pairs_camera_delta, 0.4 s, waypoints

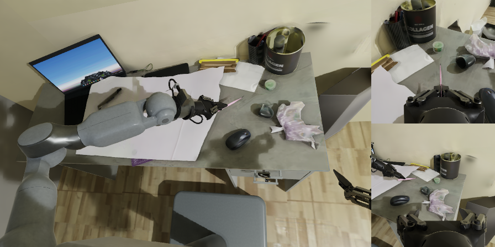R 398 98 536, -10 -46 88, 92 -38 -9, 89. L 154 -69 870, 82 -11 56, 42 78 -46, 3. Camera 850, -26 -38 -89

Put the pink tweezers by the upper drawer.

L: position x=+39 y=+9 z=+6 rotation rx=-1.3 ry=-2.2 rz=-4.7 grip=-3
